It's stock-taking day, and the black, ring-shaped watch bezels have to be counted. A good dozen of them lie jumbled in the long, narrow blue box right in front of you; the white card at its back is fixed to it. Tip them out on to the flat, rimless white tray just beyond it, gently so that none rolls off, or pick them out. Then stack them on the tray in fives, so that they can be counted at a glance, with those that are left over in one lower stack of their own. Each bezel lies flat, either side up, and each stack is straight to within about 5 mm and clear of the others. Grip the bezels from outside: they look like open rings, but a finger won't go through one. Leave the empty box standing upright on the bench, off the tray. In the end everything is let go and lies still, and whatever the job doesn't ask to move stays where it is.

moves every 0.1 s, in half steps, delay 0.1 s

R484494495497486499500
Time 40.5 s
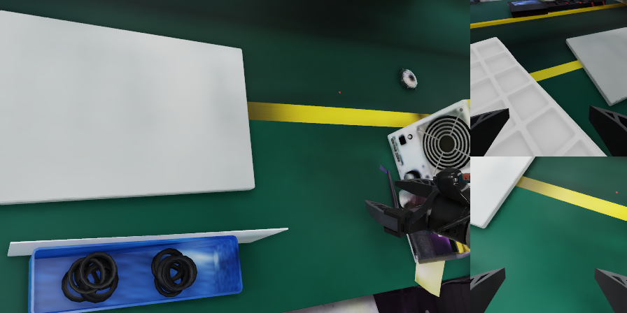C557 R641647304473584547587500550090e664563202 L437644274520557580597499476090e485627178

R466486489495472496500
R443476484493454492500
R421470477491438491500
R415468478492432490500
R415470478493430488500
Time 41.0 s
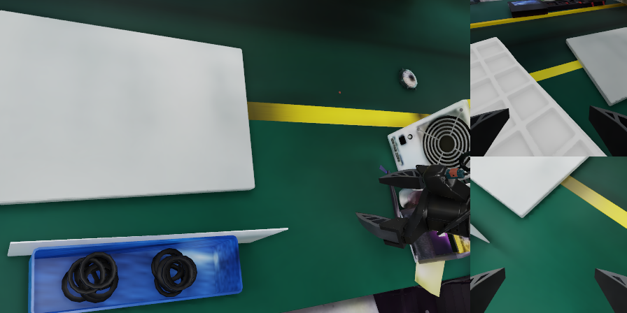C557 R626641299462589526557501582090e666560210 L437644274520557580597499476090e485627178

R414474477495430487500
R412476478498430488500
R414480477499432487500
R414482477499430487500
R411486476500430488500
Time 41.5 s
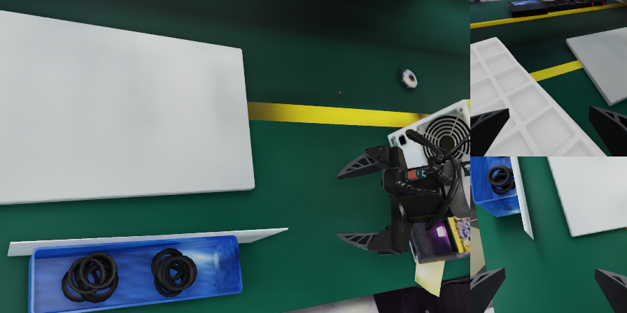C557 R605636292466594499497500600090e669563230 L437644274520557580597499476090e485627178

R410490477502430487500
R410492474505430488500
R410494474508428489500
R410498474509428491500
R409498475510428492500
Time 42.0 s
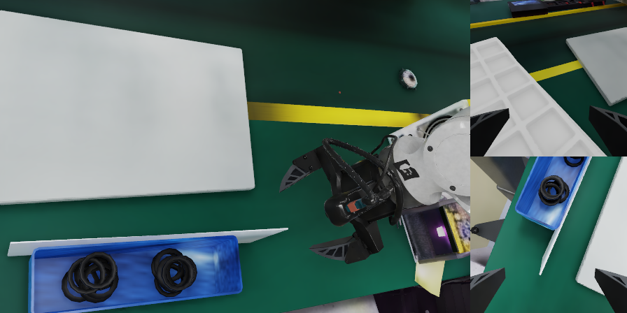C557 R583634286484598487438500578090e663572260 L437644274520557580597499476090e485627178

R410502474510430492500
R414506472511430491500
R418512475514428492500
R418514475512428493500
R417516473513432495500
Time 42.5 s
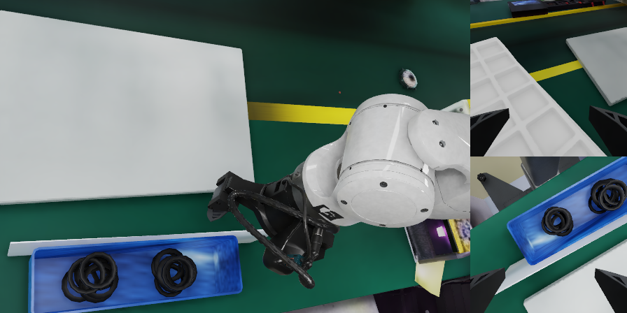C557 R561636279497600492403500525090e642572288 L437644274520557580597499476090e485627178

R416520476515432498500e384460566
R436516478511446499500e408450544
R459512488508462498500
R478506494504482498500
R495502498e489486504
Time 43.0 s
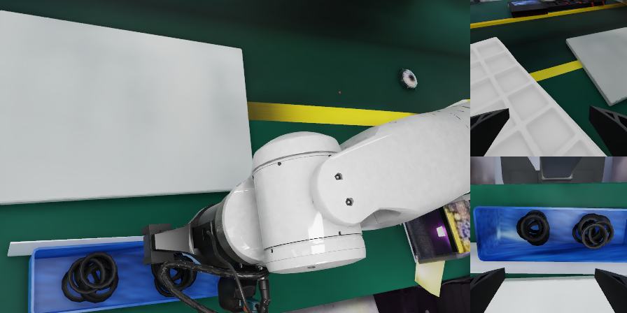C557 R547640275500600500401500484090e621566300 L437644274520557580597499476090e485627178

Re500486500
hold
hold
hold
R520514496500502500500
R544528492500504500500
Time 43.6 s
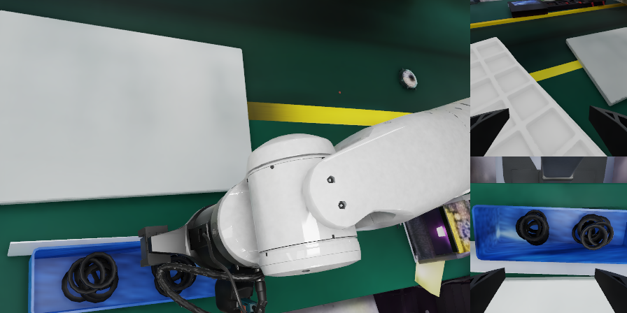C557 R548641275500600501401500485090e621565300 L437644274520557580597499476090e485627178

R547576490498506501492e534500488
R537614493498504501492e511512496
R531602494500502496495
R515578494
R504540495
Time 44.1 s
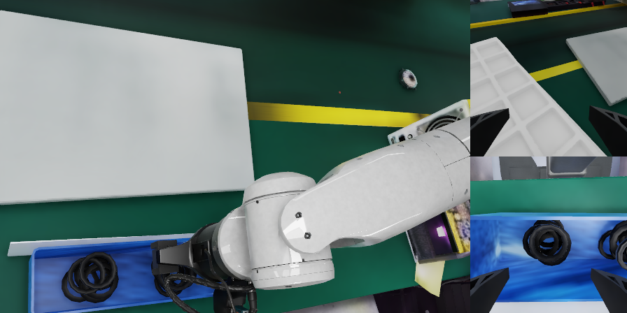C557 R555662274499600501401499487081e625569299 L437644274520557580597499476090e485627178

R504512498
hold
hold
R503506489
R505512479
R506520474
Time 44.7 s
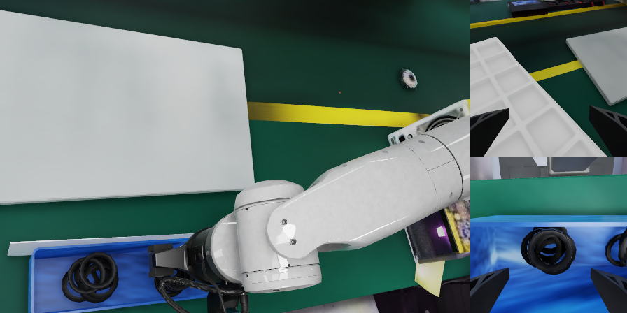C557 R556665273500600501401500488081e623571299 L437644274520557580597499476090e485627178

R505526477
R503532485
R502532492e484510504
R502528499e489506504
R503522501
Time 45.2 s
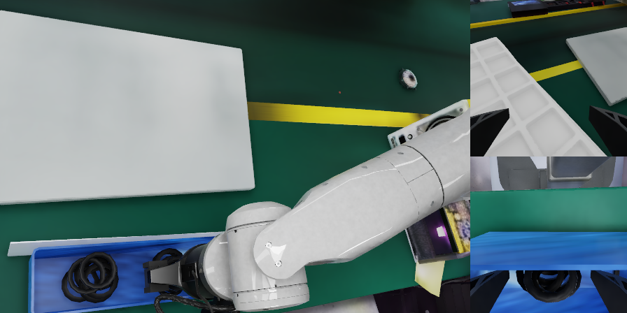C557 R556672270499600500401500487081e621574300 L437644274520557580597499476090e485627178

R501512502499500498460
R502506499499500498460
R500502500500500500464
R502500499500500500481
R502500499500500500481
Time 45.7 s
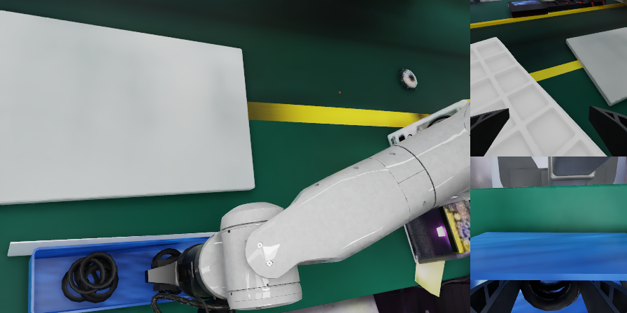C557 R556673270500600500401500487051e621574300 L437644274520557580597499476090e485627178

R502502499500500500481
R500478500
R500456500
R495414503
R496384502
R492376518
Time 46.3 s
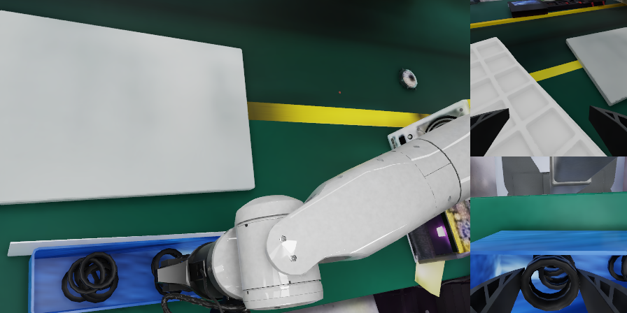C557 R557658269501600499401501488051e624567299 L437644274520557580597499476090e485627178

R491378533502496504490e530410479
R493426579504484503490e534426474
R495472624506474503490
R502498636503478501490
R504502635501478502490
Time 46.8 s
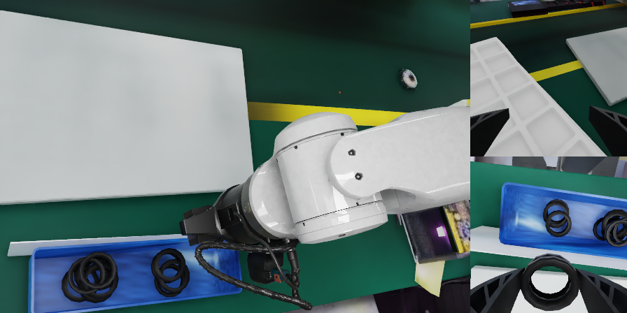C557 R556642289500600500405500470051e630556295 L437644274520557580597499476090e485627178

R504520631500476500490e496496500
R502538624500474500490e482506510
R505576588502484499490
R504608553
R503618514
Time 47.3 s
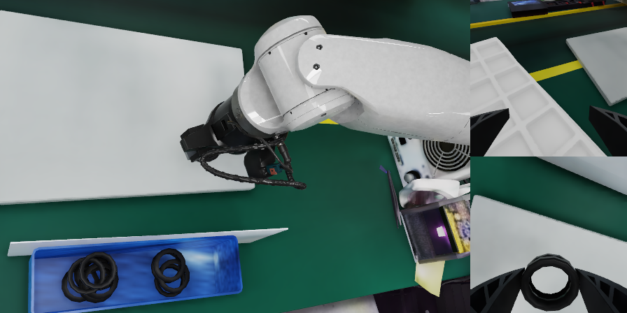C557 R556657316499600501411500453051e629561297 L437644274520557580597499476090e485627178

R501612502
R502584495
R502558495
R498526501500502500540
R499510498499500498540
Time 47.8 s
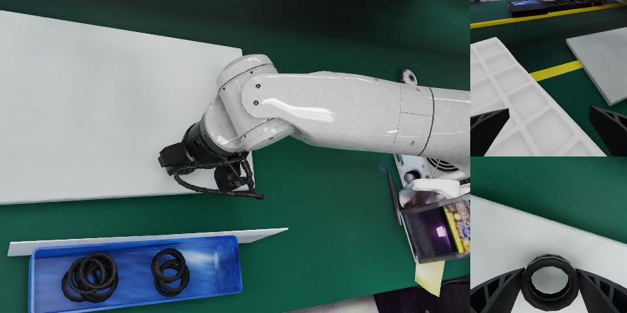C557 R557676316500600500411500454060e625571299 L437644274520557580597499476090e485627178

R498502501500500500530
R500500500500500500510
hold
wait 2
R500474500
R497450499
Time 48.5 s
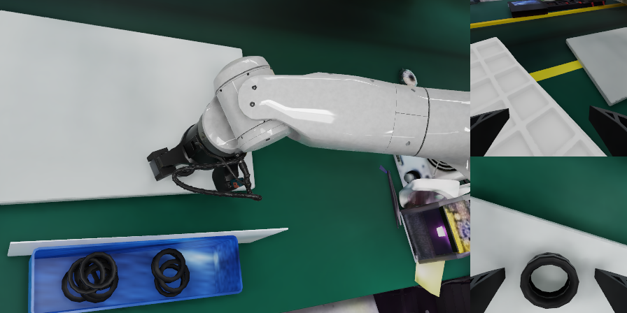C557 R557675315501600499411500454089e624570299 L437644274520557580597499476090e485627178

R479410500501508502500
R468382495501516502500
R452378479503516501500
R443390458503516501500
R433430425503516501500
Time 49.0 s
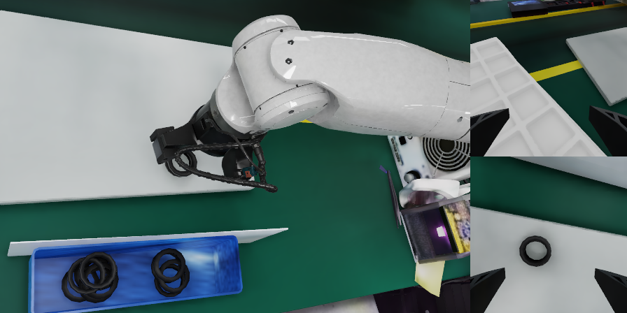C557 R549648310500600499405500468089e621559299 L437644274520557580597499476090e485627178

R430464402503516501500
R433488382500510500500
R434494384500510500500e410476511
R434504381498512501500e396480507
R434508385502512499500
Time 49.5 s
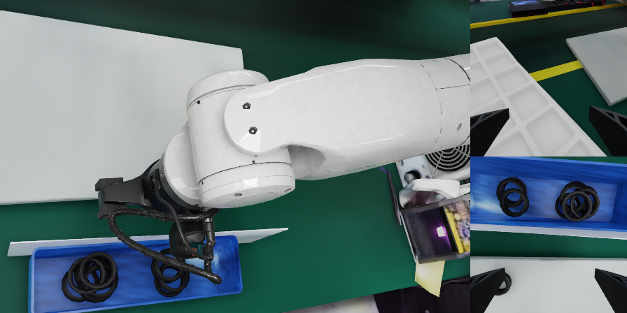C557 R531644283499600500401499485089e604555302 L437644274520557580597499476090e485627178

R452552412499504498495
R467594440498498501495
R492592473
R500572488
R500536500
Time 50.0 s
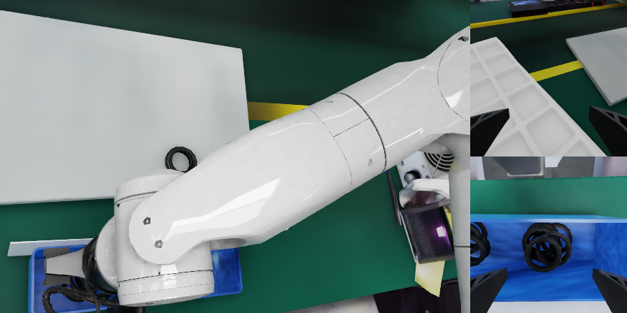C557 R524661270499600500401499487085e587561303 L437644274520557580597499476090e485627178

R502512499
hold
hold
R499518489501500490500
R499534478502500483500
R500542479500498488500
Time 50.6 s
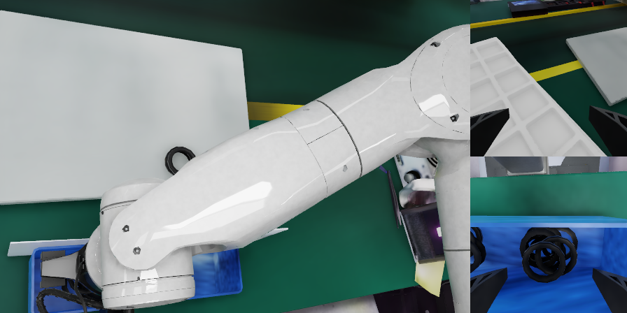C557 R524666268506600501401506488085e583565302 L437644274520557580597499476090e485627178

R503544494
R504528500500500500460
R504510498500500500460
R499502498500500500460
R499500498500500500479
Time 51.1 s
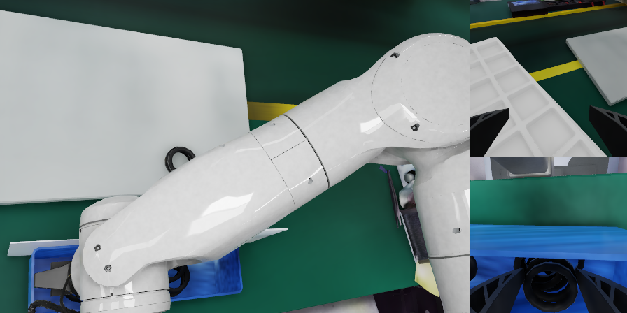C557 R525672267507600501401507487050e579568301 L437644274520557580597499476090e485627178

R499500498500500500481
R499500498500500500481
R499476498500500500481
R500452500
R497408504499500507490
R497376504499500510490
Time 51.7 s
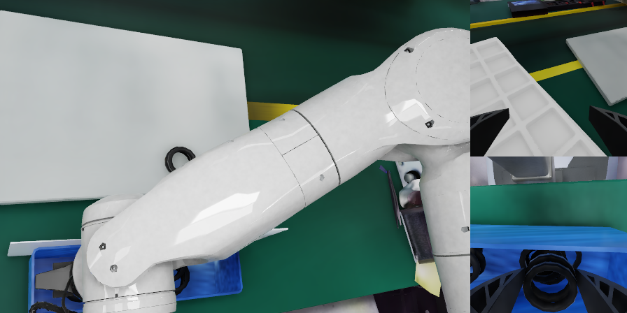C557 R525662267506600500401506487050e584563301 L437644274520557580597499476090e485627178

R512376525500496512490
R526392547500490512490
R553442583498486505490
R569484608499482503490e610466488
R581504618499482498490e604476481
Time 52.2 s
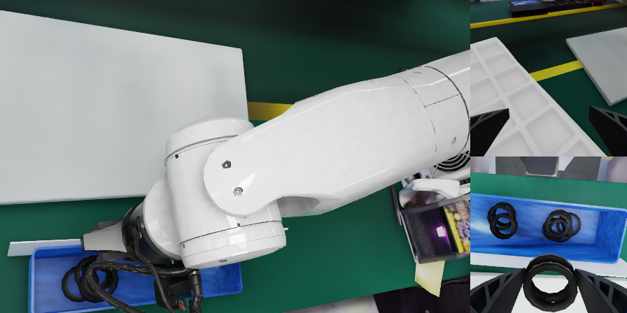C557 R534642281500600498403499474050e605551301 L437644274520557580597499476090e485627178

R579502619501482497490
R578506617500482500490
R578512617498480501490
R568550598500486500490
R553586576500494500490
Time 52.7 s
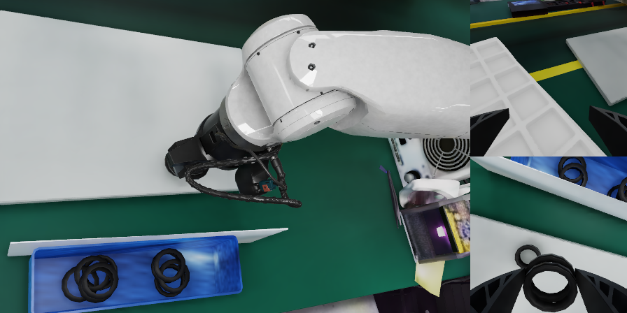C557 R553647310501600499411500455050e624553297 L437644274520557580597499476090e485627178

R532610533
R514614513
R504588495
R503558496
R500526500500500500540
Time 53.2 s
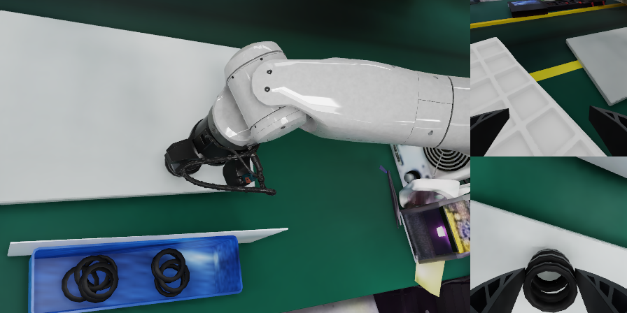C557 R557670315501600498411500454050e624565299 L437644274520557580597499476090e485627178

R500510500499500498540
R499502503500500500531
R500500500500500500511
hold
hold
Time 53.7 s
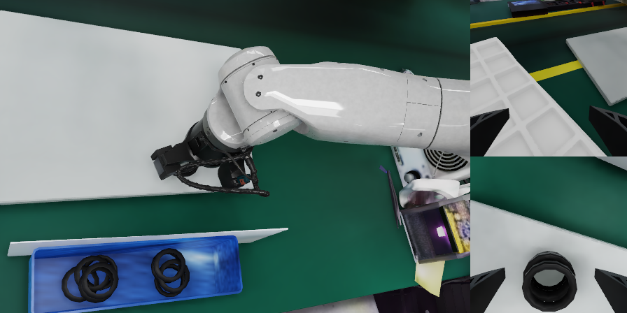C557 R557671315501600497411500454090e623567300 L437644274520557580597499476090e485627178

hold
hold
R501506502501520502482
R499514503503540501482
R498524501504570500491
R496526502504592500500
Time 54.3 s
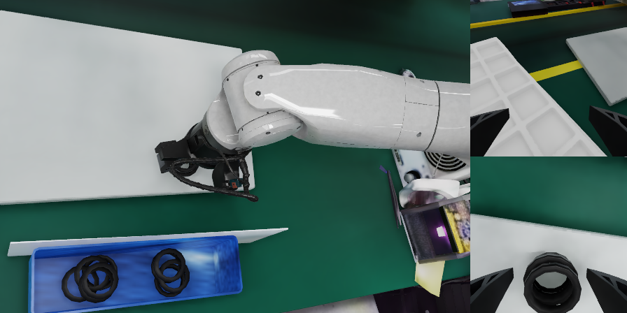C557 R557674316500600500401500484073e624569299 L437644274520557580597499476090e485627178

R499516498501598502500
R497504499501600502500
R497500499500598500500
R497500499498596501500
R496500502499574503500
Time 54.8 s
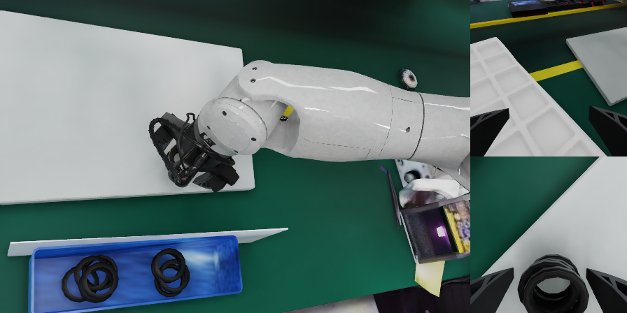C557 R557676315501600500430500571073e625576299 L437644274520557580597499476090e485627178

R496500502501554502500
R498502501500528500474
R498502501500506500474
R499502503500500500486
hold
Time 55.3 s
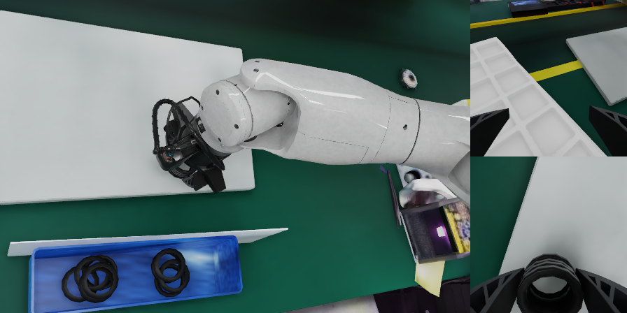C557 R557676315500600500448500585051e626580298 L437644274520557580597499476090e485627178

hold
hold
R498500501500500500506
R497500499500500500540
R497498499500500500540
R500470500500500500526
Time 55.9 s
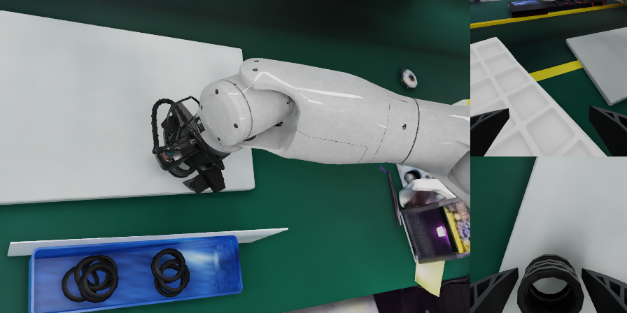C557 R557676315500600500448500585083e626578298 L437644274520557580597499476090e485627178

R500444500501500502507
R483404502503474501500
R470378496500450500500
R452376479504436503500
R444390460504430503500
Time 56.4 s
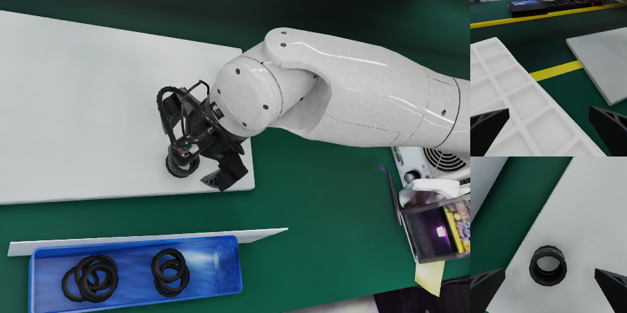C557 R552653312500600499425501566089e623567299 L437644274520557580597499476090e485627178

R435432424503432501500e449436512
R432468401503438501500e433450514
R435492383501438497500
R432496380502442499500
R434504384501440502500
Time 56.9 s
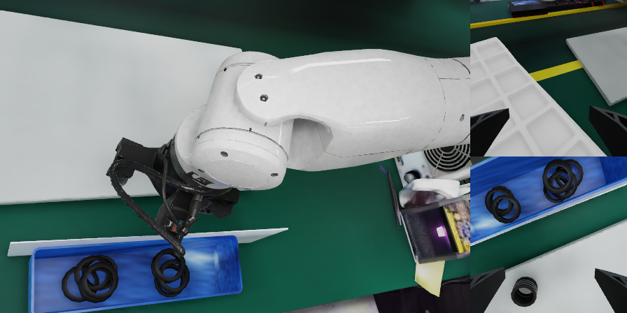C557 R535644287500600500401500515089e608557302 L437644274520557580597499476090e485627178

R435512387500436500500
R457562421500464500500e406512499
R474606453500490500500e424538499
R500602484
R502578492
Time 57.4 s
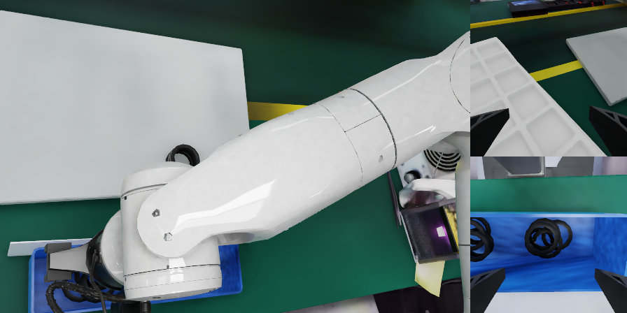C557 R524660270500600500401500487089e589561303 L437644274520557580597499476090e485627178

R503540501
R503512501
hold
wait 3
R500504496505492502500
R500510488508484502500
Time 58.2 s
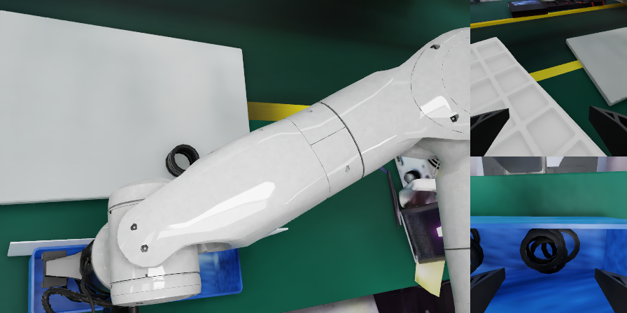C557 R524666270499600501401500485090e585565303 L437644274520557580597499476090e485627178

R505518484507482501500
R503526489504484500500
R503540494502492499500
R504550498
R503548501
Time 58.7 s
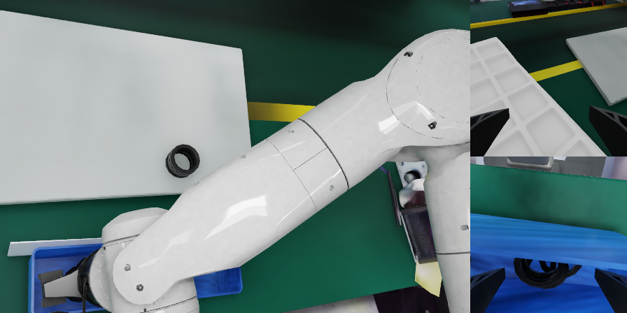C557 R525674268498600505403500475090e581567302 L437644274520557580597499476090e485627178

R501542502
R501524502500500500460
R502508499500500500460
R502502499500500500460
R502502499500500500474
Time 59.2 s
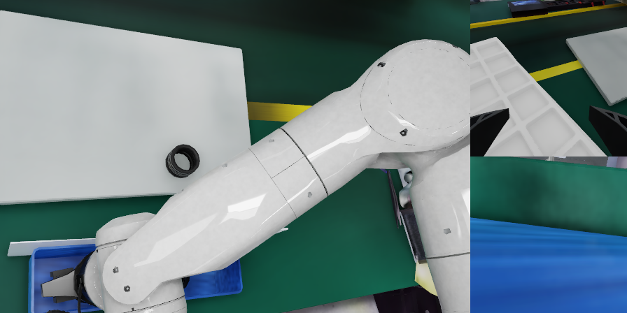C557 R525679268498600505403500475050e580571301 L437644274520557580597499476090e485627178

R502502499500500500481
R502502499500500500482
R502478499500500500482
R502452499
R496408502497506499490
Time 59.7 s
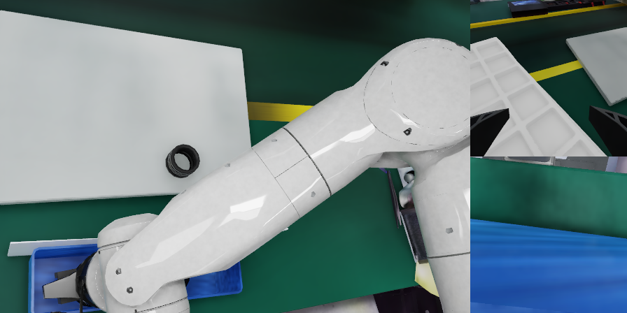C557 R525675268499600505403500475050e582568302 L437644274520557580597499476090e485627178

R496378502497510499490
R492364507496512502490
R494364506494514501490
R476402552499500503490
R459442596502484504490
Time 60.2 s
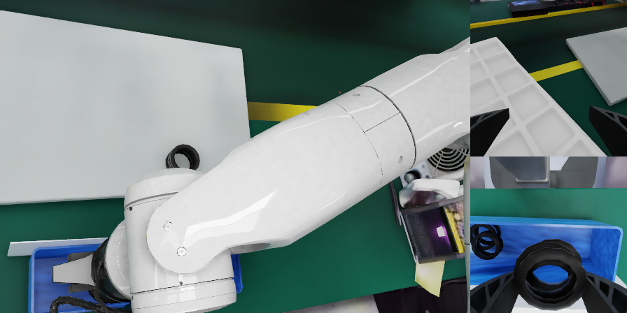C557 R524645271500600500402500481050e589555302 L437644274520557580597499476090e485627178

R454476624504480503490
R451494630506476503490e490482494
R456518627507472501490e475496496
R457530624507468501490
R469574588503482501490
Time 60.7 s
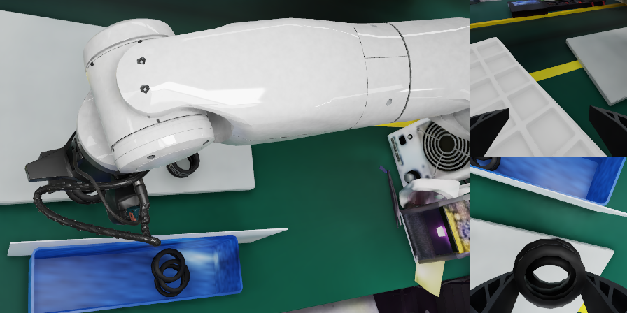C557 R511646302498600504411500454050e587555301 L437644274520557580597499476090e485627178

R481608556
R495622519
R500614504
R504586498
R504558498
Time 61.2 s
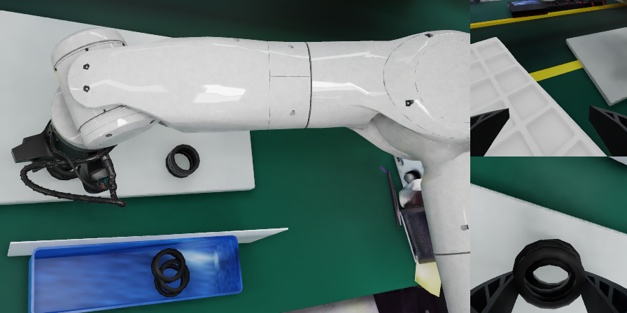C557 R509673309497600504411500453050e581568302 L437644274520557580597499476090e485627178

R498526501502502499540
R499508498500502500540
R498500501500500500531
R500500500500500500511
hold
